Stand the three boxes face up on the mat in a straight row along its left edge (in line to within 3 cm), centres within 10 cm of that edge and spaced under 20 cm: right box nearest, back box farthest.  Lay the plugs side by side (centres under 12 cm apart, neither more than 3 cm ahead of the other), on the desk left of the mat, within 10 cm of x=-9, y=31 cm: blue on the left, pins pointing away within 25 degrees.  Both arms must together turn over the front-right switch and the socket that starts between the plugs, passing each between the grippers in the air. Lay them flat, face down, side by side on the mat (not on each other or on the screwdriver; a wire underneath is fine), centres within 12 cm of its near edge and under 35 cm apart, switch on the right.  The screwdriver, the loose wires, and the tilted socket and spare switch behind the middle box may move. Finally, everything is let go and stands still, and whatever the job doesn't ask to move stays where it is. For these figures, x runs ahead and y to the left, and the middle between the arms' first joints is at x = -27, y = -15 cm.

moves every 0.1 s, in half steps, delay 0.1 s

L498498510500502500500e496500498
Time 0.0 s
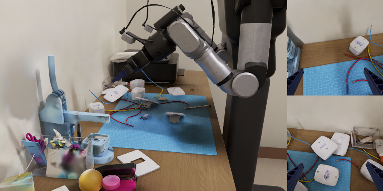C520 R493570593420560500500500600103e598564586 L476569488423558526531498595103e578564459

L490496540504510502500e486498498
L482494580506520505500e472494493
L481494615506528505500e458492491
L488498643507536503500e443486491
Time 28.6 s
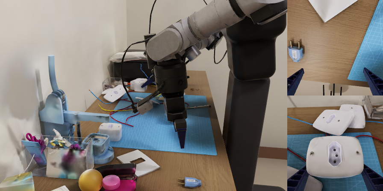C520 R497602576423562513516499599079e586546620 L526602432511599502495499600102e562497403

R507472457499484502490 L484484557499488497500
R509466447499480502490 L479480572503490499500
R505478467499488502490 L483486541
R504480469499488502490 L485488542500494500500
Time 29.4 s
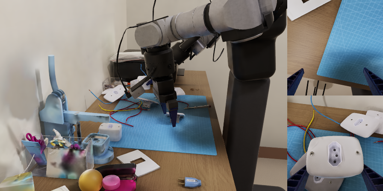C520 R501594561422562496495500600079e583545621 L521596454513599504480498598102e553507408

R508484455499482502490 L485484555499488497500
R510482445499480502490 L479482568501488498500
R505488467499488502490 L485490537500492500500
R504490464499488502490 L485490537500490500500
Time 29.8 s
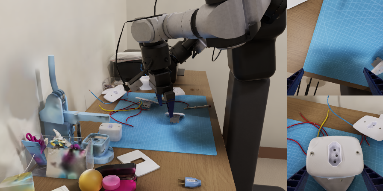C520 R503592553423562488485500599079e581544620 L518593465514599506473498596102e547512413

R508492455499482502490 L482486551499486497500
R510490445497480501490 L478482565501486498500
R506492468499488502490 L485490537499490497500e471496524
R505492465499488502490 L485490537499492497500e470492526
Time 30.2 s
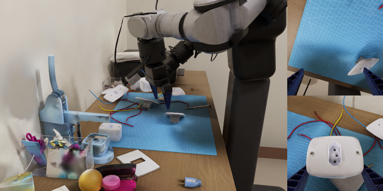C520 R505592546424562480474500597079e580544619 L516590476515599507466498594102e541515419

R509494453499482502490 L481486551498486499500
R510496445499480502490 L480482566501486498500
R506498469499488502490 L486490535499490497500
R504498469499488502490 L486490535498490499500
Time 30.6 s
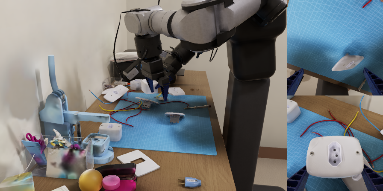C520 R508592537427562471463500593079e577544618 L513587488515598509458498591102e534515427

R508502460500484500490 L482486551499486497500e468490540
R511500448499480502490 L477482567501486498500e464484549
R504498469499488502490 L481490535498490499500
R505500471499490502490 L486492533498492499500
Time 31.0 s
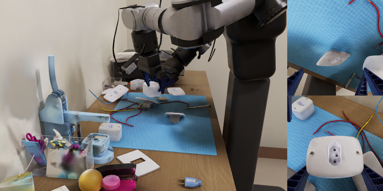C520 R510593530431562464454500589079e575545616 L511584498516598510451499587102e529514434

R505502467499488502490 L485490542498488499500
R505500465499488502490 L483488545500490500500
R504500473501490503490 L483492532498490499500e483482527
R503498479500492500490 L486496520498494499500e487480518
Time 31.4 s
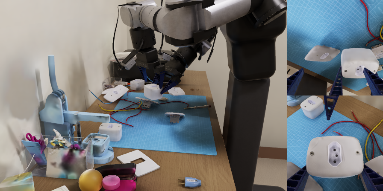C520 R511594524433562459447500585079e574545615 L509582506516598512446499584102e526514440

R501498485500494500490 L489496515500494500500
R498496486499494502490 L491496515501494498500
R501498485499494502490 L491496515
R499498488 L492496512498496499500
